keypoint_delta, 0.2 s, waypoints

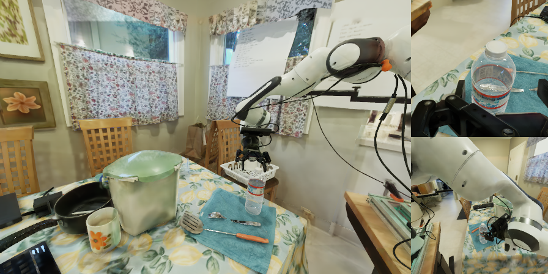R 215 312 616, -8 44 -89, -100 -2 8, 84. Camera 481, 1 27 96, 100 -4 0

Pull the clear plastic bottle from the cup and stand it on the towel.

R500482518513498503503502497
